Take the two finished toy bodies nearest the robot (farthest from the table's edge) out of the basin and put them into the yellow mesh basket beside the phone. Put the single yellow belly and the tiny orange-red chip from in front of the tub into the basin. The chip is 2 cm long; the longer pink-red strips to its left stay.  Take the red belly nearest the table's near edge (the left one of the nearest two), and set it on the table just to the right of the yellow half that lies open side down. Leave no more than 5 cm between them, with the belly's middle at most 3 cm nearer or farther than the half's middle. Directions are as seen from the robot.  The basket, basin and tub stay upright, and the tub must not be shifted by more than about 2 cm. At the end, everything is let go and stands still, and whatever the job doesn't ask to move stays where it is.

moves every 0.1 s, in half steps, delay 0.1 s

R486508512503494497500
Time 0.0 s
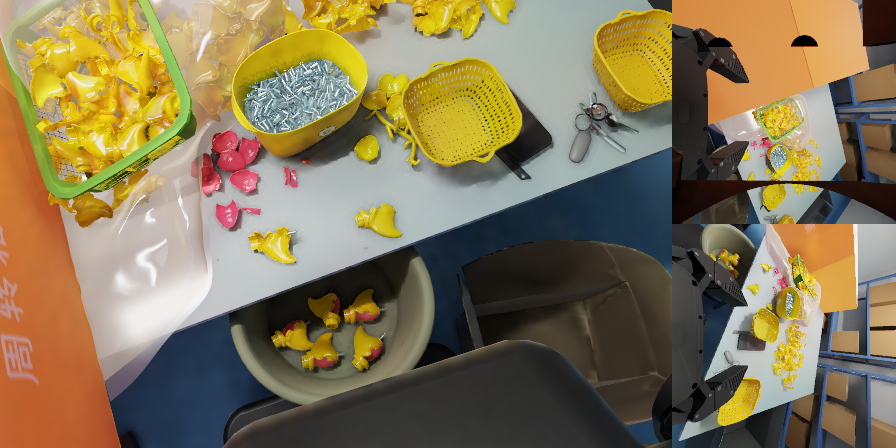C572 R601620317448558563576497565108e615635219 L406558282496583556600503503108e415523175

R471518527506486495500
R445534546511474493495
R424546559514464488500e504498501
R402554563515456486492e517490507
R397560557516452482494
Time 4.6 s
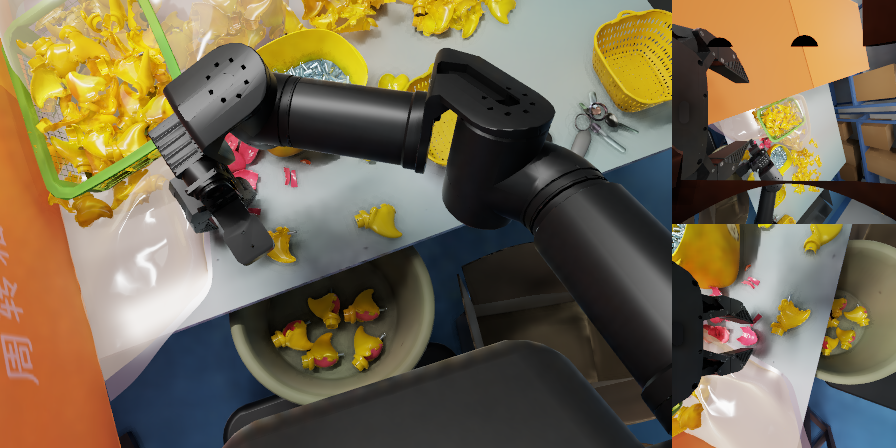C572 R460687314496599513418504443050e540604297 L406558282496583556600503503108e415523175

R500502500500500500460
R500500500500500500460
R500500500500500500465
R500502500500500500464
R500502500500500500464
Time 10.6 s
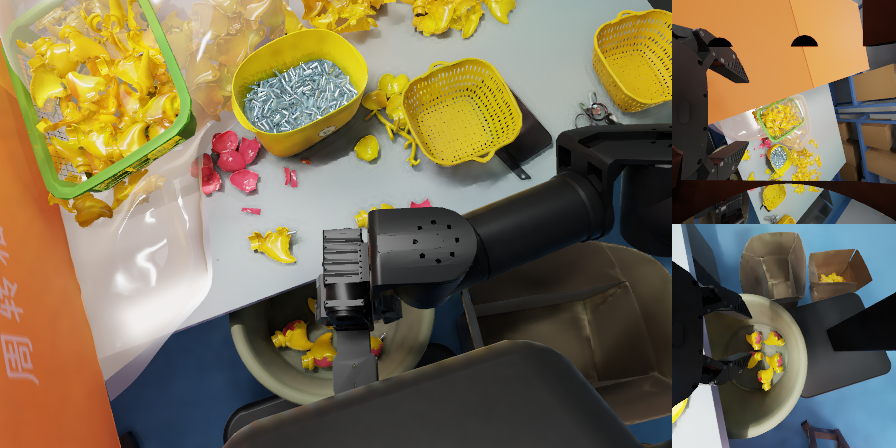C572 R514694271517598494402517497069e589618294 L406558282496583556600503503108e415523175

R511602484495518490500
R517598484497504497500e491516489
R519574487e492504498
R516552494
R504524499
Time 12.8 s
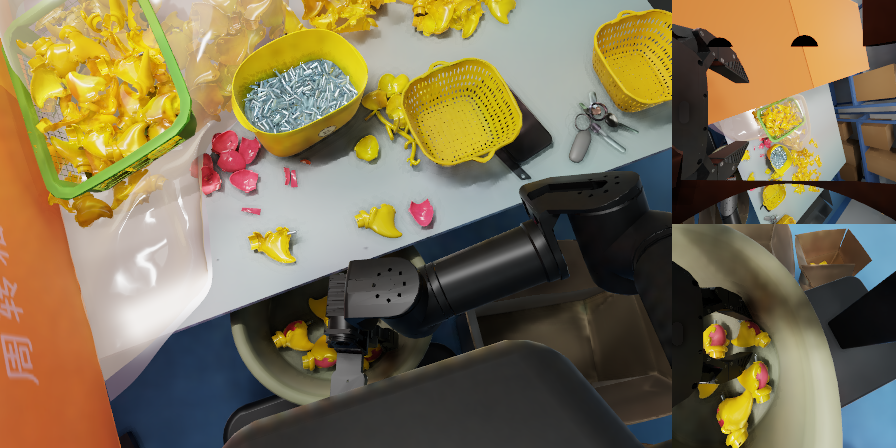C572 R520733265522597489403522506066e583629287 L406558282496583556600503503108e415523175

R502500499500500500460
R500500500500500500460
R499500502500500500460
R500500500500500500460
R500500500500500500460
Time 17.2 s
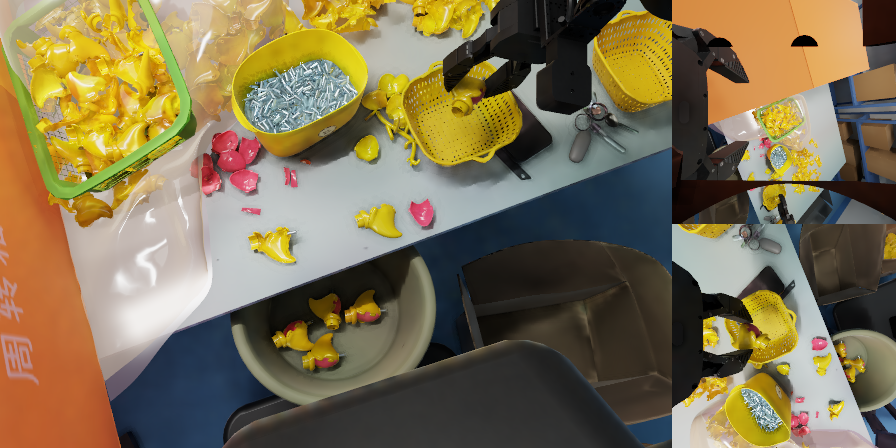C572 R553659355478597512403478503055e621588291 L406558282496583556600503503108e415523175

R481566501
R479584502
R479582502
R485570502
R489552503
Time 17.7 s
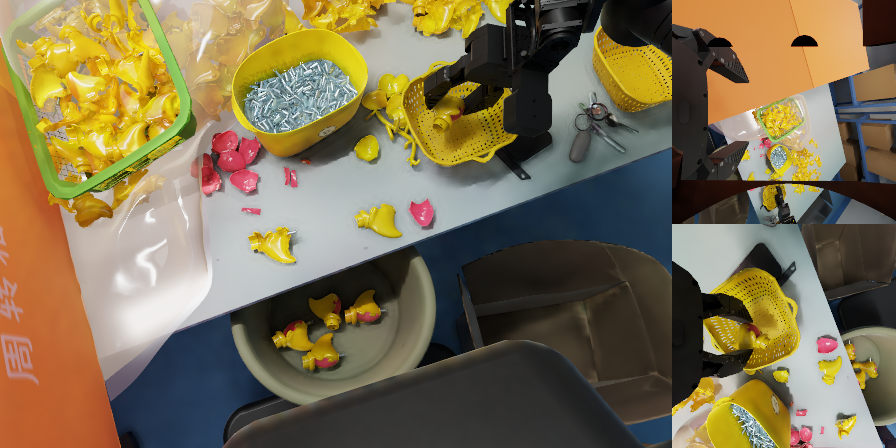C572 R549675357478597512403478503055e617593293 L406558282496583556600503503108e415523175

R491542502
R494522500498500499514
R498510499498500499511e494514500
R500502500500500500509e499510498
hold
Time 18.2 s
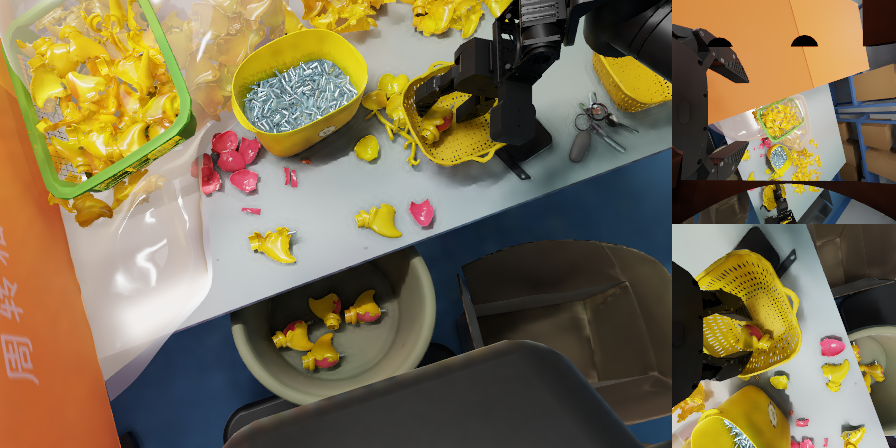C572 R548681357479597511403478503062e614596294 L406558282496583556600503503108e415523175

hold
hold
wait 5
R505480497
R508460494
R512428495500496500500
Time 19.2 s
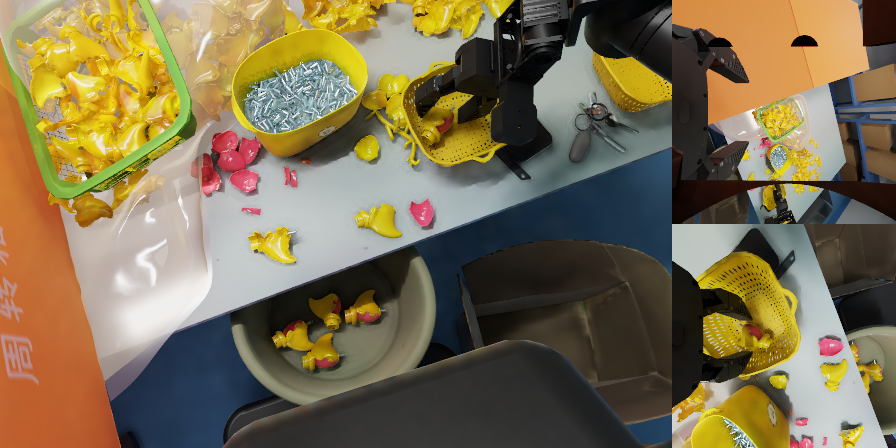C572 R548679356479597511402478503064e614596294 L406558282496583556600503503108e415523175

R514410494501494498500
R478424489499474489486
R439448480497454482486
R390480469496450484480
R377500465498458485486e392520547
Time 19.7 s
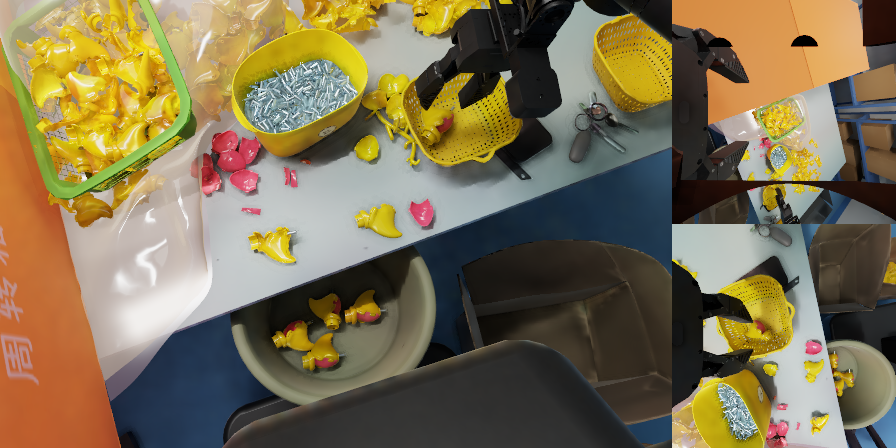C572 R543664352486599505402487482052e608592299 L406558282496583556600503503108e415523175

R371520455498466487485e391528536
R369526455497472491490
R377532457498474491489
R377534457498476491492
R389534461498480493491
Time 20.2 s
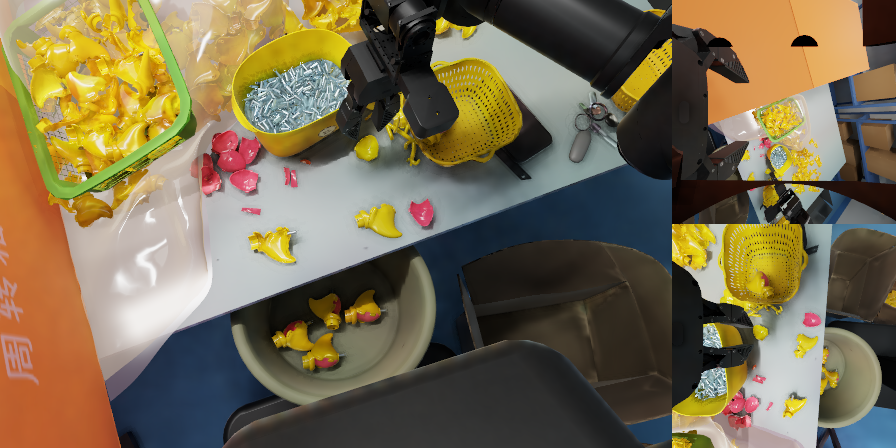C572 R512670342495600501410496457033e581596307 L406558282496583556600503503108e415523175

R398532463498482493494
R428522474500488494495
R449516481499492496500
R479508494
R492502500
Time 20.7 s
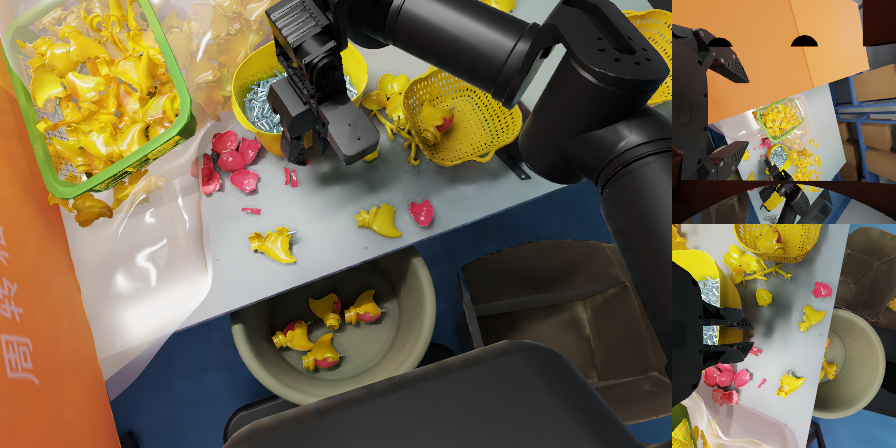C572 R493676335500600500416500446025e559597306 L406558282496583556600503503108e415523175

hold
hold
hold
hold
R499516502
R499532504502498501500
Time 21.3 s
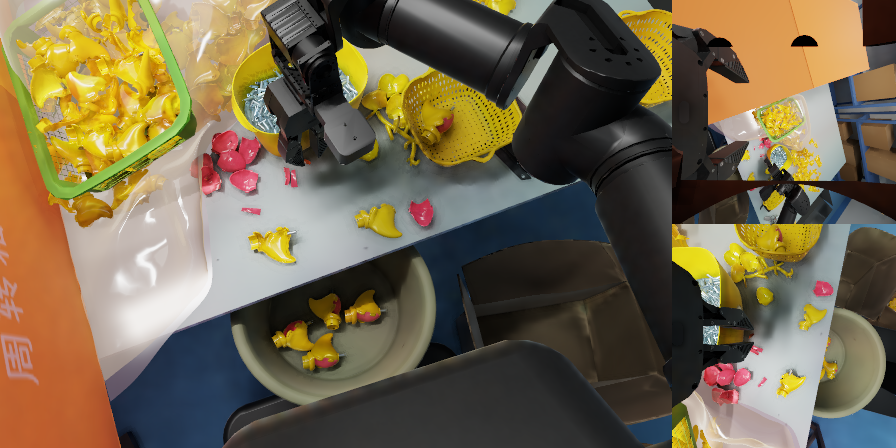C572 R493676335500600500416500446025e557597306 L406558282496583556600503503108e415523175

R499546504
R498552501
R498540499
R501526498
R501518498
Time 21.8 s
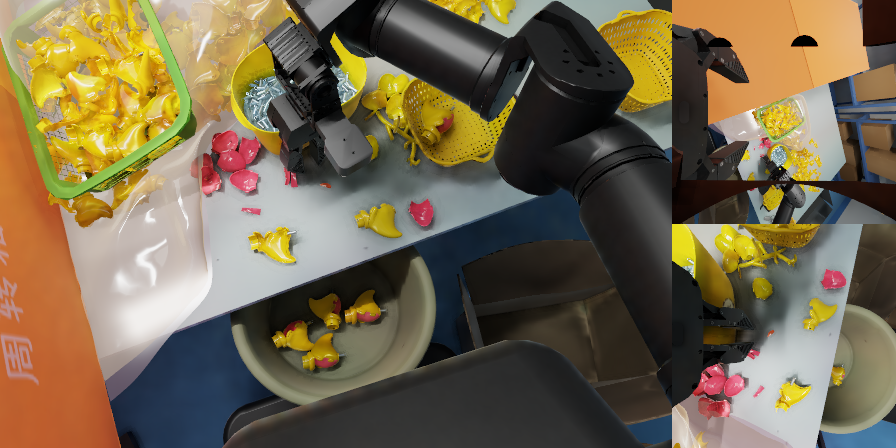C572 R492686336500600501416500446025e553599304 L406558282496583556600503503108e415523175

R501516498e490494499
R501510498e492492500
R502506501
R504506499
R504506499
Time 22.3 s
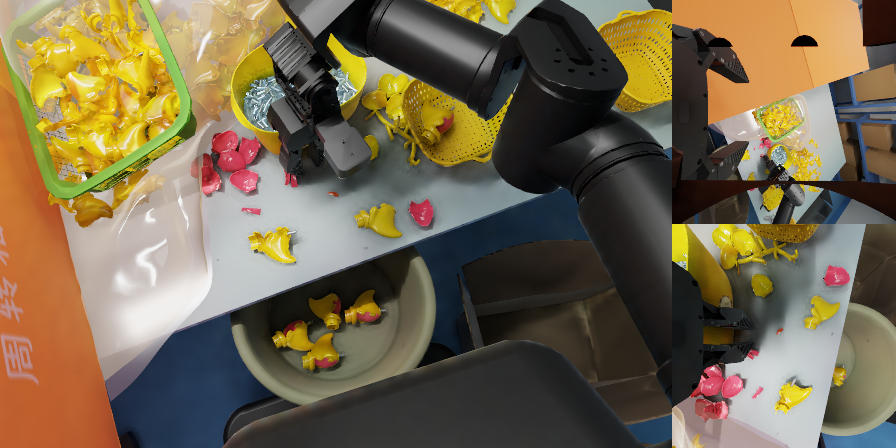C572 R492688336499600500416500445025e552598304 L406558282496583556600503503108e415523175

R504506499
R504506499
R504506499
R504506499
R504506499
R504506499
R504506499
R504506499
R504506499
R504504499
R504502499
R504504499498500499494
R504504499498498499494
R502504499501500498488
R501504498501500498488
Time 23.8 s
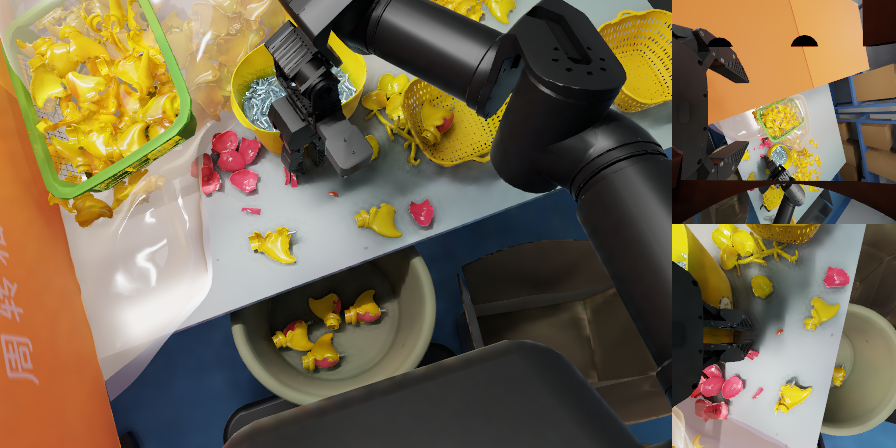C572 R492688336500600500416500445020e552598304 L406558282496583556600503503108e415523175

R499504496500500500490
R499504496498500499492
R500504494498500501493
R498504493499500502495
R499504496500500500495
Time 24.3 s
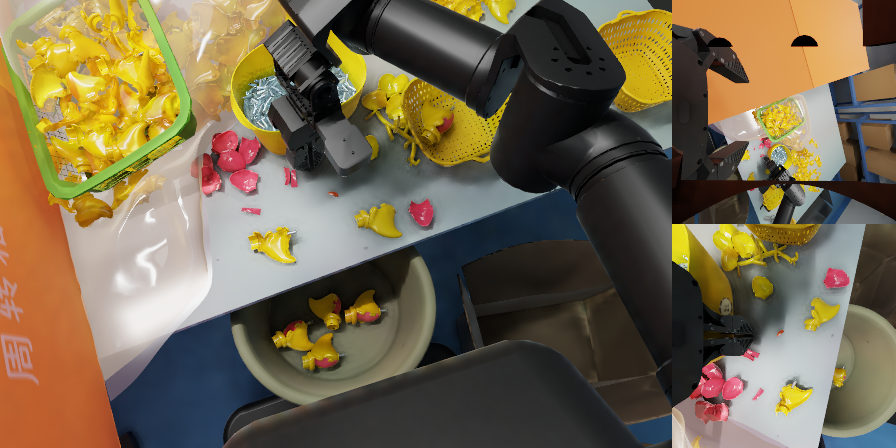C572 R493688337500600501416500445003e552598304 L406558282496583556600503503108e415523175

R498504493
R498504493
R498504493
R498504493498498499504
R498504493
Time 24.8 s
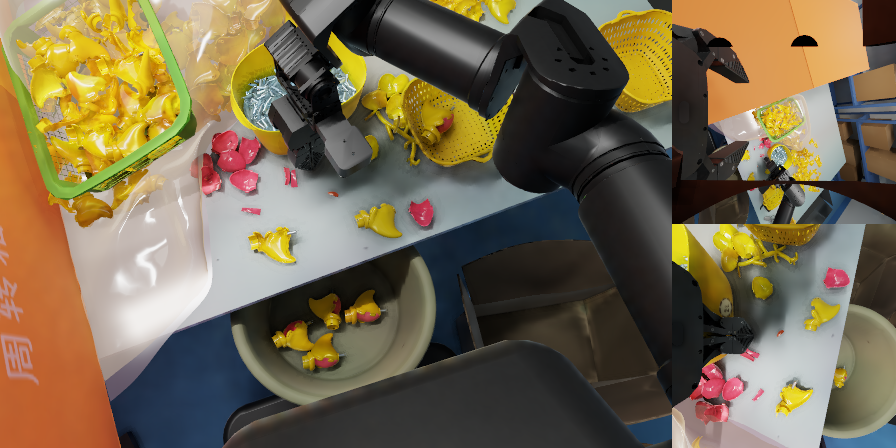C572 R493688337500600501416500446000e552598304 L406558282496583556600503503108e415523175

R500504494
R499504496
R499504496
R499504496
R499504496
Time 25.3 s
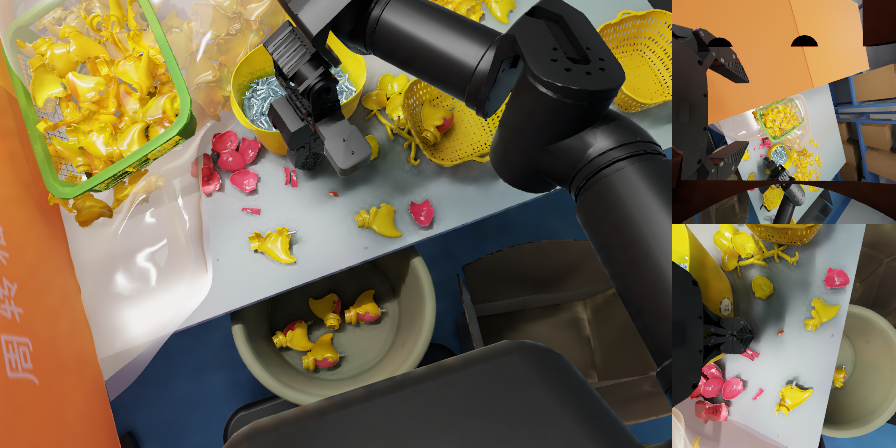C572 R492688337500600500416500445000e552598304 L406558282496583556600503503108e415523175

R499504496
R499504496
R499504496
R499504496
R499504496
R499504496
R499504496
R508490486500498500514
R516476474500496500508
R533474458499482502515
R546478445499466502510
R545490447499466502514
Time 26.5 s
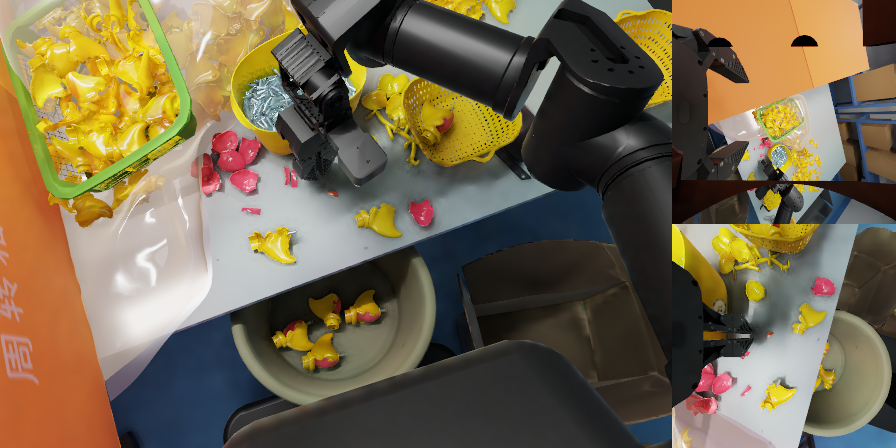C572 R497684330500600500422501438011e561600306 L406558282496583556600503503108e415523175

R535496458499472502510
R521508479500486500506
R508516494
R500516500
R498512499
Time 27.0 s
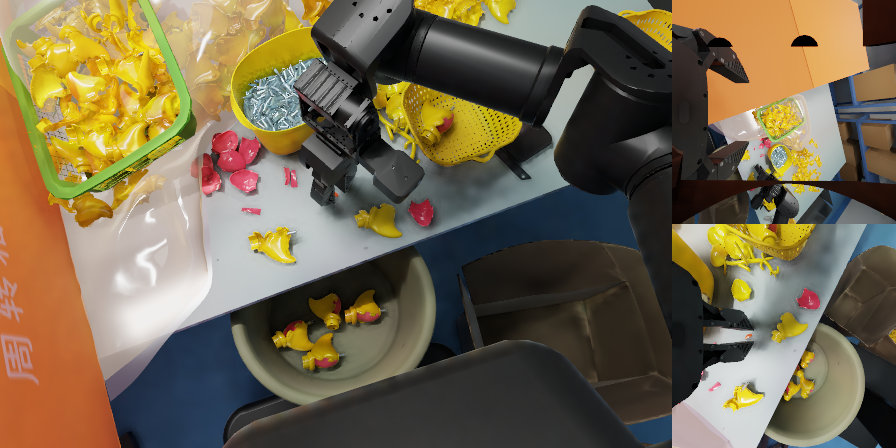C572 R504686323500600500432500427022e569602306 L406558282496583556600503503108e415523175

R498508501
R498508501e499490504
R499506502e499490504
R505504504
R506504502
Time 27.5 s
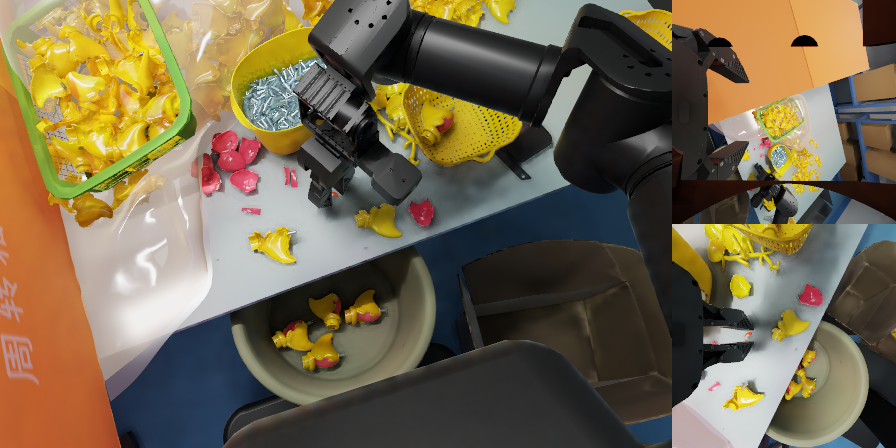C572 R503688322499600500432499427024e569601306 L406558282496583556600503503108e415523175

R506506502
R506506502
R506504502
R506504502
R506506502
R506506502
R506504502
R506504502
R506506502
R506506502
R506504502
R506502502
R506504502501500498494
R506504502501500498494
R506504502501500498488
R504504501500500500489
R504504499500500500490
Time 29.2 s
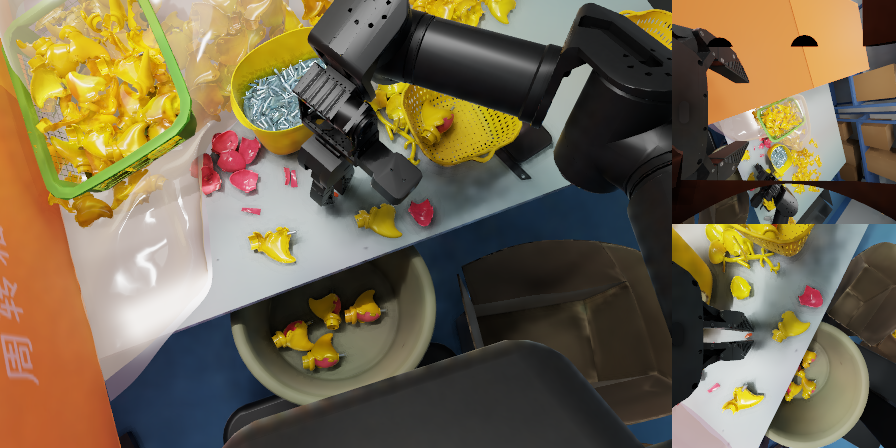C572 R503688323500600500432500427016e569601306 L406558282496583556600503503108e415523175

R501504496498500499492
R500504494498500499494
R500504494498500499495
R501502496500498500495
R501502496500498500495
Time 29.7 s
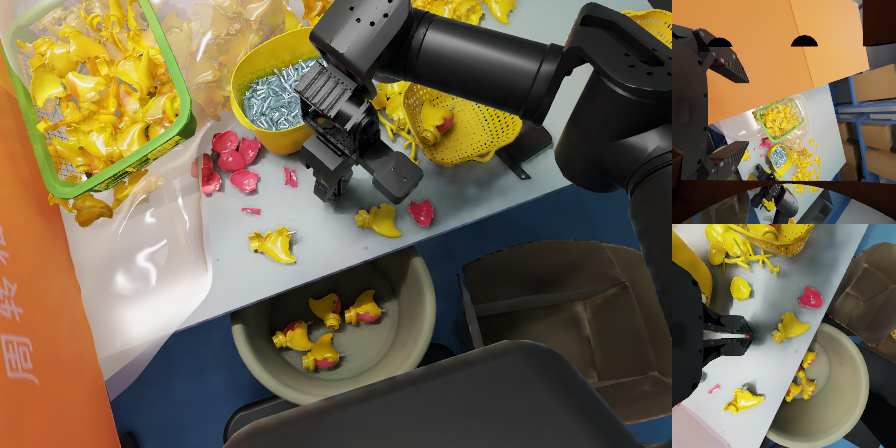C572 R503687323500600500432500427006e569601306 L406558282496583556600503503108e415523175

R501502496498500499495
R501502496498500499504
R501502496
hold
hold
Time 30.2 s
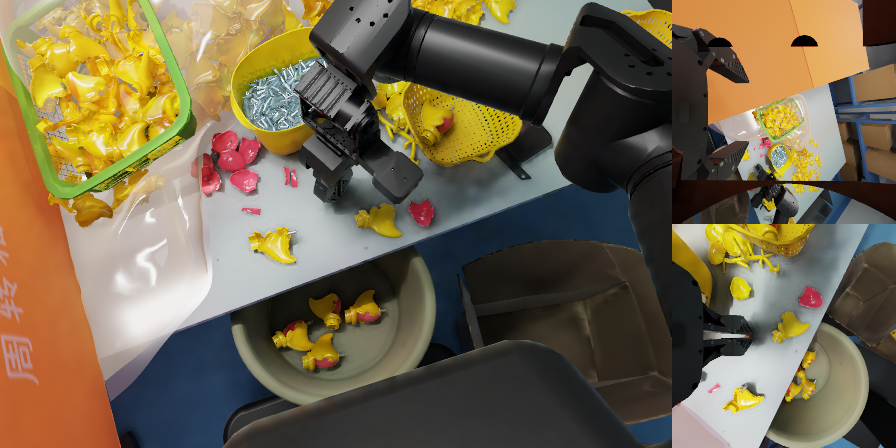C572 R503687323500600500432500427006e570601306 L406558282496583556600503503108e415523175

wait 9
R501480498
R501460498
R508432481500508500500
R517420457498518499500
R531450417499516498500
R539480391499514498500
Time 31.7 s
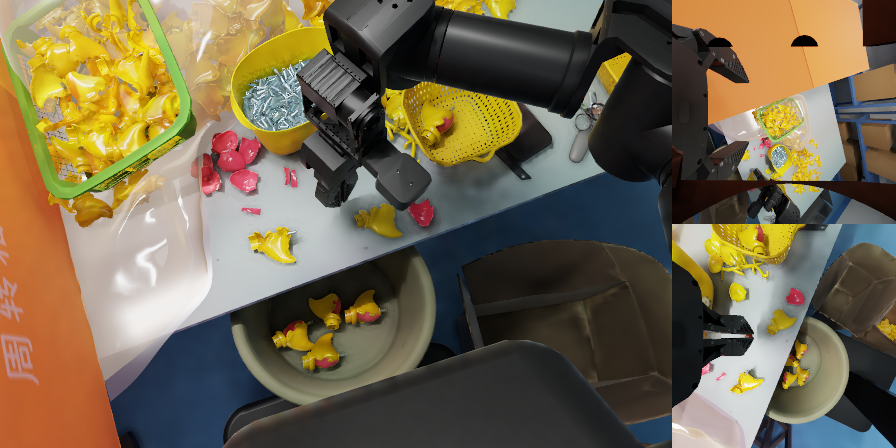C572 R505676315501600498426499433006e578598307 L406558282496583556600503503108e415523175

R543508371496510499500
R543520371496510499500
R541540377496510499500
R539552382496512499500
R535576398496516499500e537540467
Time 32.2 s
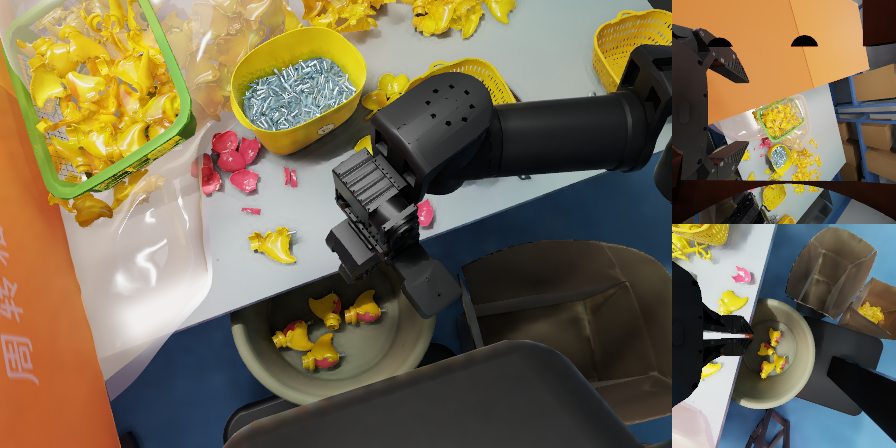C572 R515681286502600496419499442006e595604301 L406558282496583556600503503108e415523175

R529594410494516498500e525544466
R525604438495514496500
R516604459495512496500
R510582482497510497500
R506558493499506498500
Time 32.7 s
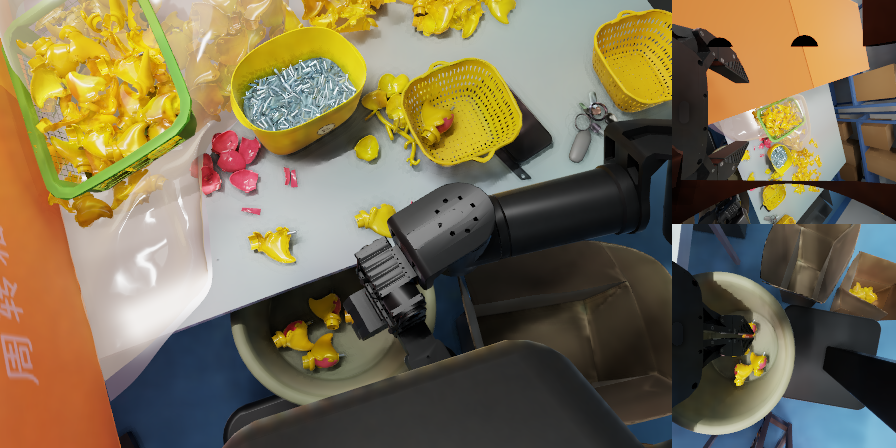C572 R520704269502600492412498452006e599615293 L406558282496583556600503503108e415523175

R501526504
R499508504
R496498507
R498498508
R498498508
R498498508
R498498506
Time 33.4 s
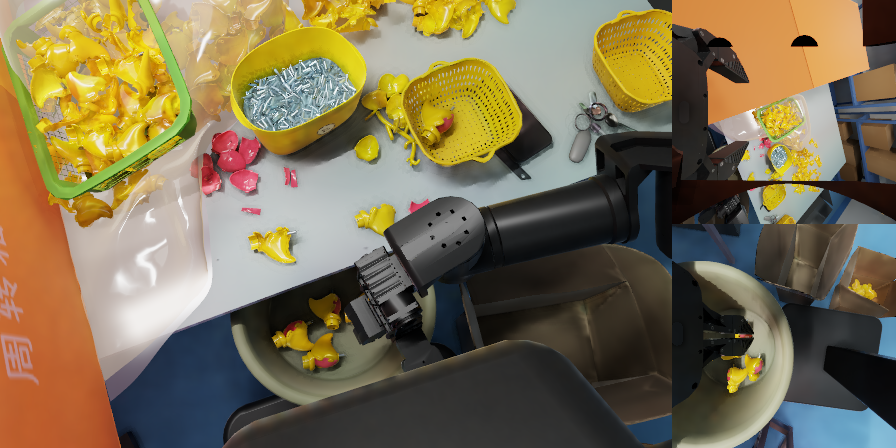C572 R520710268503600492411498454006e599617292 L406558282496583556600503503108e415523175

R499498504
hold
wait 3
R501520498
R501540498
R505570491
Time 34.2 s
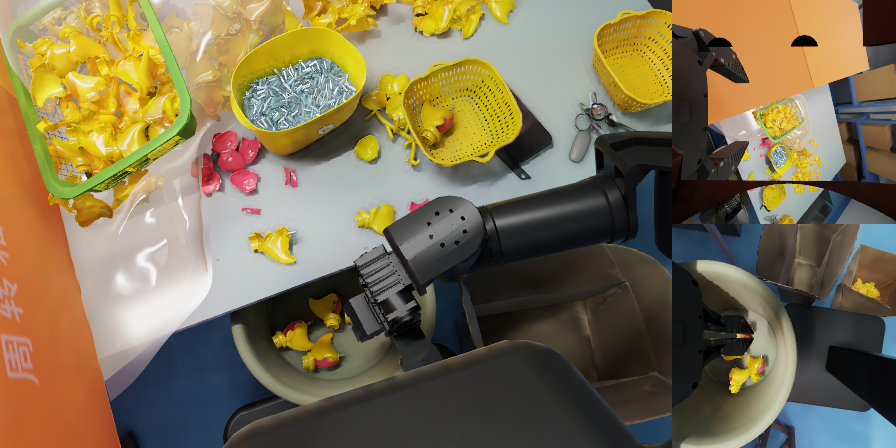C572 R520712269502600492411498454006e598618292 L406558282496583556600503503108e415523175

R506586487
R508582486
R508572488
R505554491e489526482
R505540491e492522483
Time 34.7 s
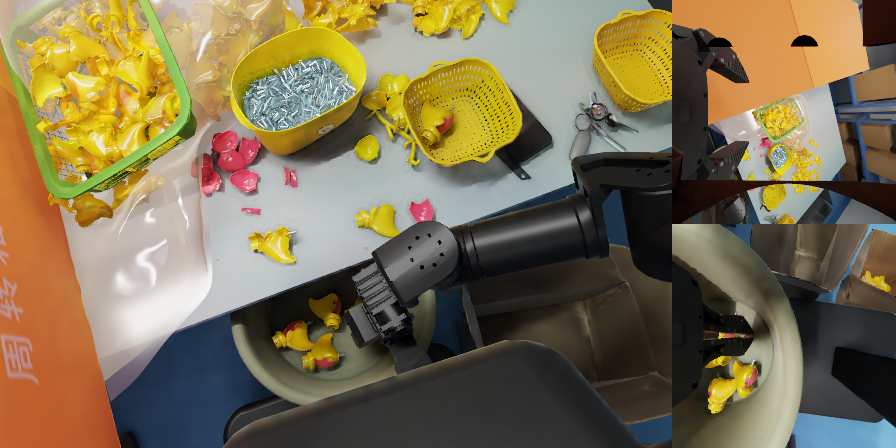C572 R520729268502600492411498454006e594623289 L406558282496583556600503503108e415523175

R500520492498502499514
R501508496498502499512
R501502498500500500509
hold
hold
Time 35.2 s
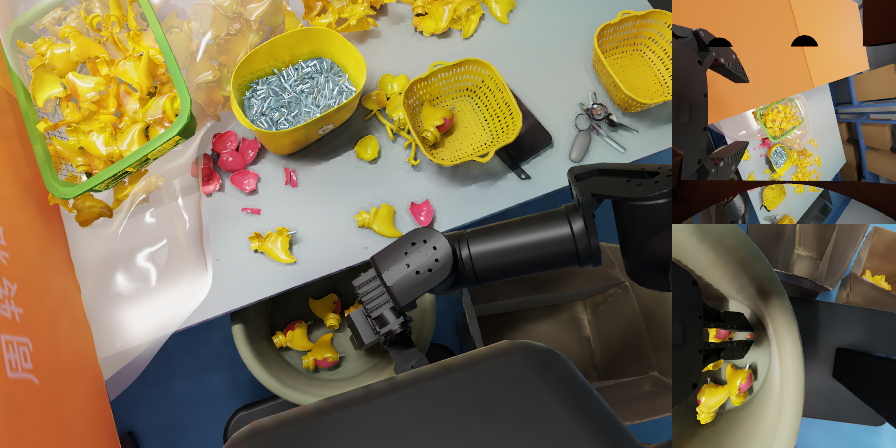C572 R521733268503600492411499454016e593626287 L406558282496583556600503503108e415523175

R499500496
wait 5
R499480502
R499460504
R497440510
R496430513
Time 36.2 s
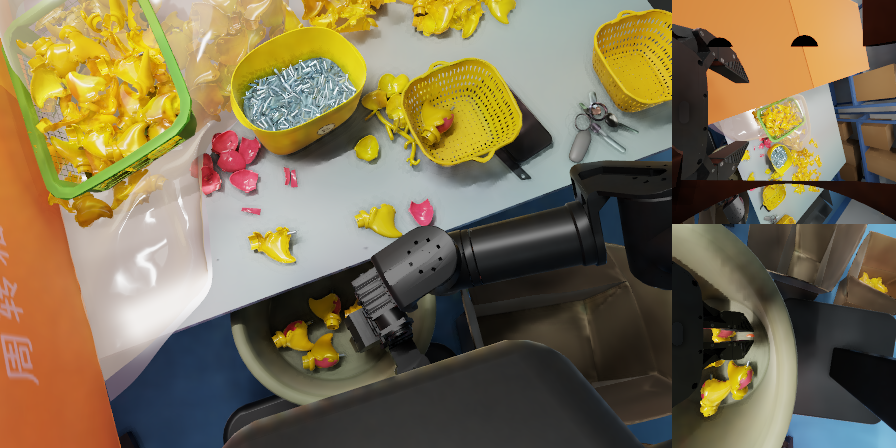C572 R521728267503600492411499454016e594625288 L406558282496583556600503503108e415523175

R491440508499506504519
R488456505498512508519
R484468499498514508532
R475472493496514507523
R461478484496514507534
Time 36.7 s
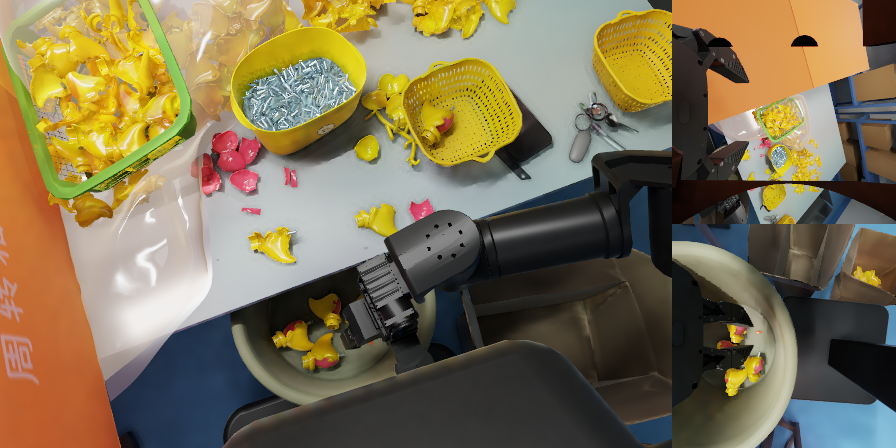C572 R518716267498599490408495461042e598622288 L406558282496583556600503503108e415523175

R453484484496514505524e486524483
R444492477496512507534e479532481
R442498477496514507524
R453508482496514505534
R460512486496514505524
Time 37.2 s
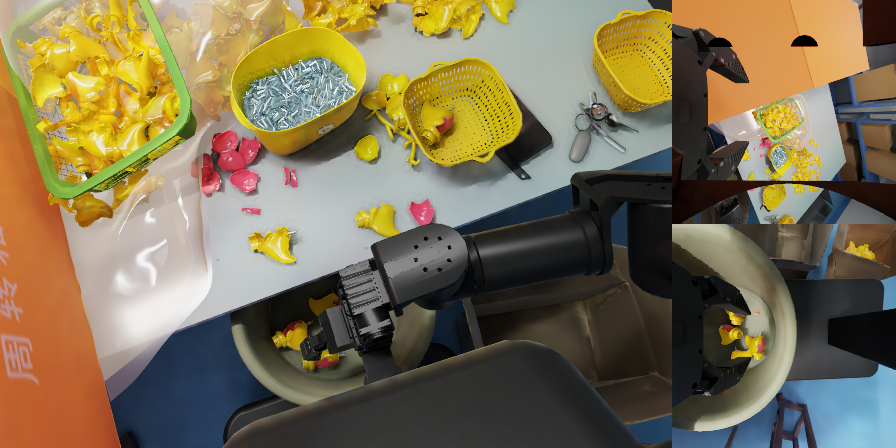C572 R506714262492599488405489472086e595627285 L406558282496583556600503503108e415523175

R475524493496514507516
R483532495498514508506
R496524501499510502500
R502510501
hold
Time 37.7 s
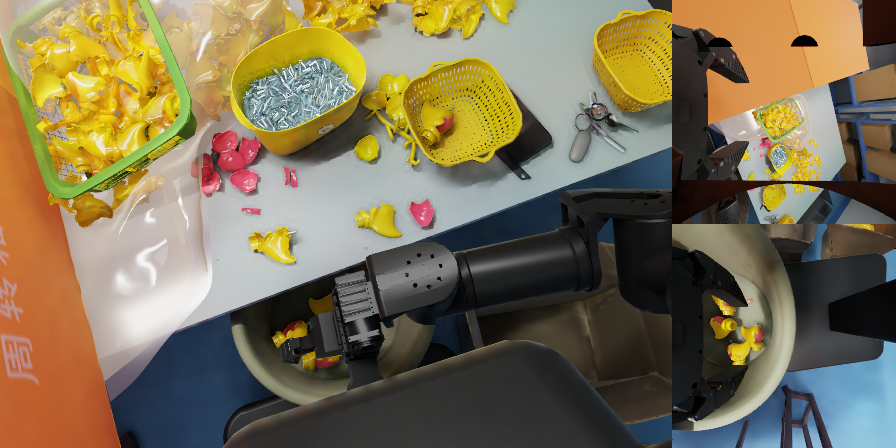C572 R500718260486598487403484482107e593630282 L406558282496583556600503503108e415523175

hold
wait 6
R498516499495504494489
R495530496493508488489
R490546493495506490487
R487554488495502494492
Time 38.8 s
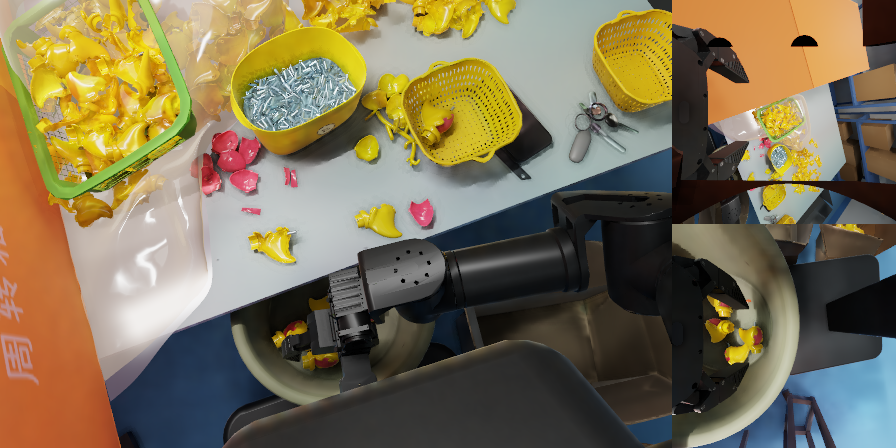C572 R500723260490598484402488486098e590632281 L406558282496583556600503503108e415523175

R495554488
R495546488
R498536491
R498530491
R498516493
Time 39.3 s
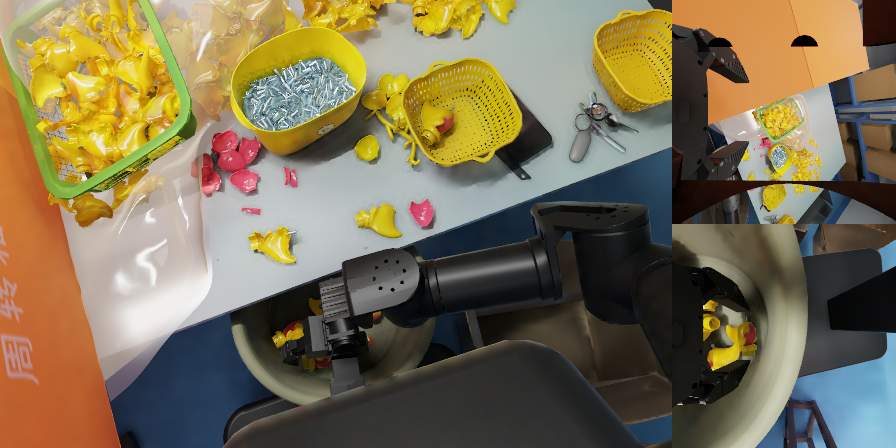C572 R499734259492598483401490487093e584635279 L406558282496583556600503503108e415523175

R499506496
hold
hold
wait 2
R499500498500500500460
R498500499500500500460
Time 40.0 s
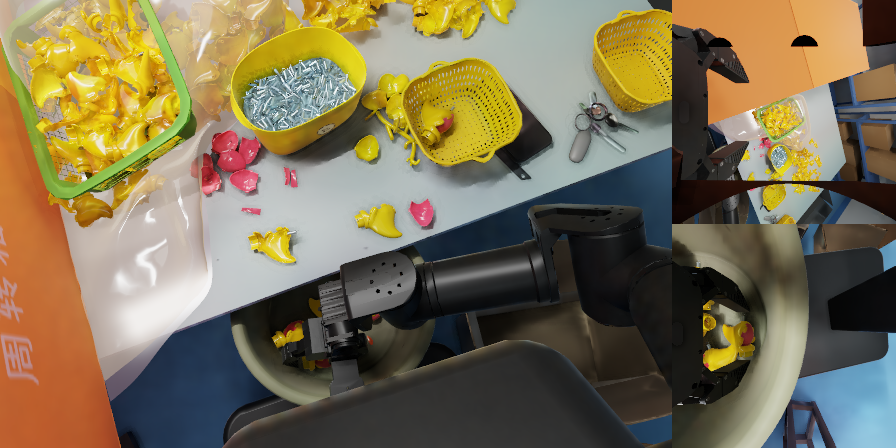C572 R499735258492598483401490487090e584636279 L406558282496583556600503503108e415523175

R500500500500500500460
R502500501500500500460
R502500501500500500460
R500500500500500500460
hold
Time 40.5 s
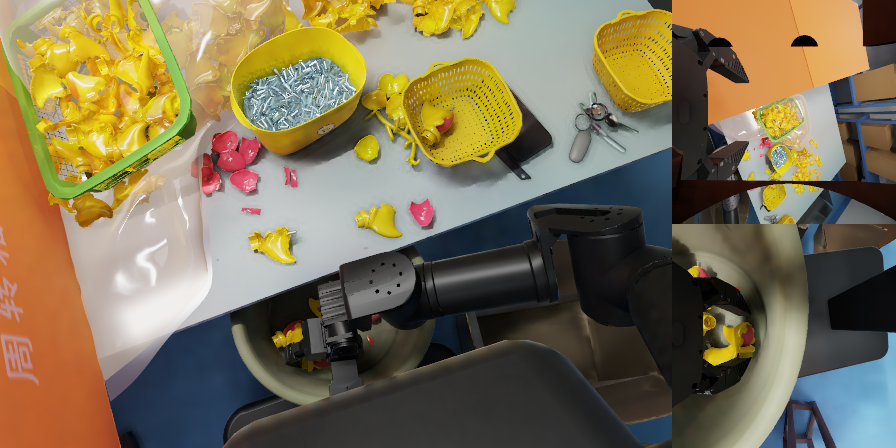C572 R498735258492598483401490487081e584635279 L406558282496583556600503503108e415523175

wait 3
R500478500
R500458500
R497418503502498501490
R498392506
R504376522503492503490
R517374541504488501490
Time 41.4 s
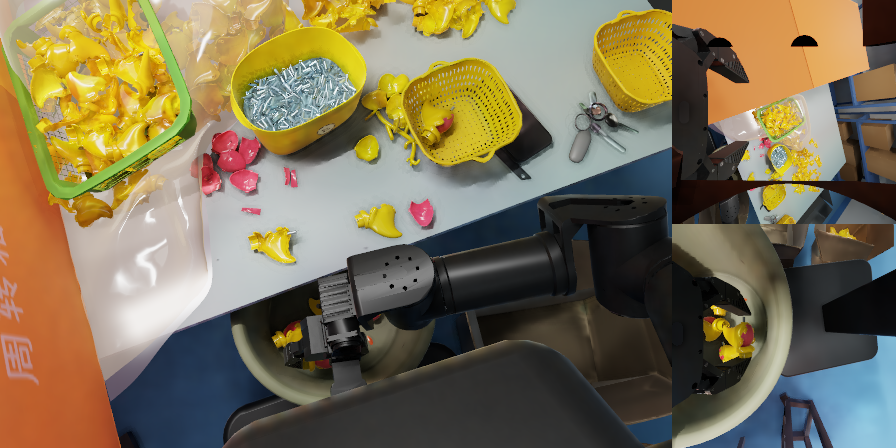C572 R500719258494598483402492484081e589632282 L406558282496583556600503503108e415523175

R530382567506488500490e540454533
R537390578506490502490e545448532
R548404590504492501490
R554412600506492500490
R558422607506494500490
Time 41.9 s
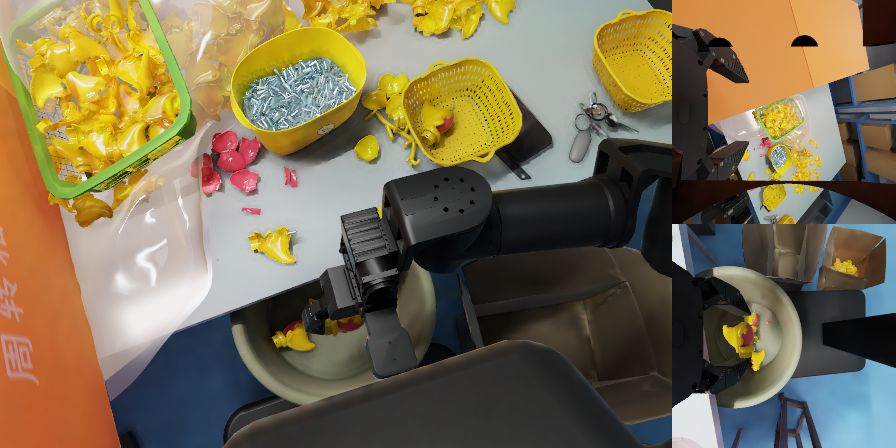C572 R511692274497599485404493474081e599619290 L406558282496583556600503503108e415523175

R560428608506494502490
R564436613506496500490
R566438616505496497490
R566442616504496499490
R568446616506498500490e521440513
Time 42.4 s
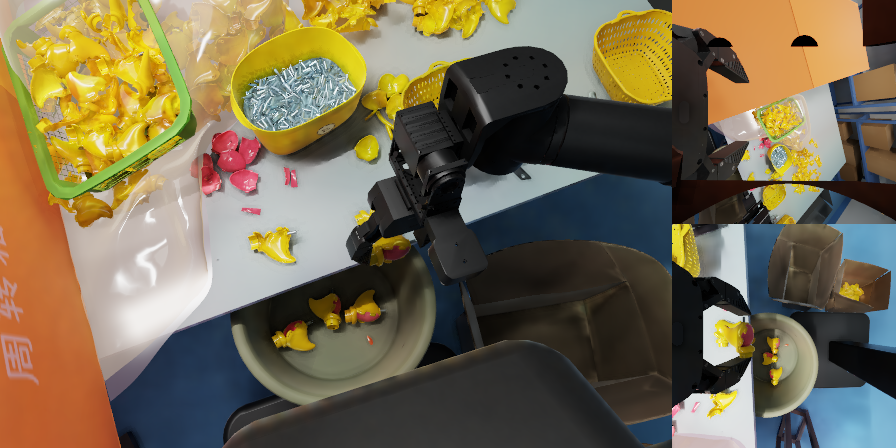C572 R527676298499599487406494467081e609604294 L406558282496583556600503503108e415523175

R570448615504498499490e514444515
R570448615504496499490
R570452617504496499490
R570454615504496499490
R564460607504494499490
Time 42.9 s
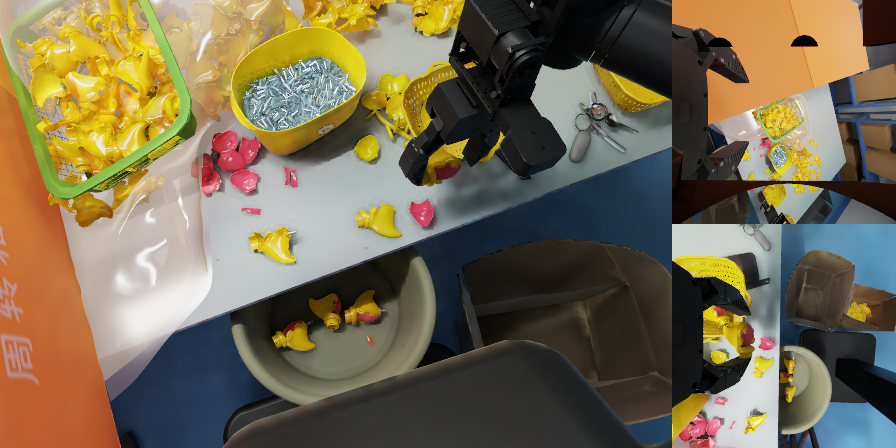C572 R545664326500599490408496461081e610593298 L406558282496583556600503503108e415523175

R558466601504492499490e457462533
R540486575504492499490e456468529
R530500555505492497490
R513506525502494499490
R500502508
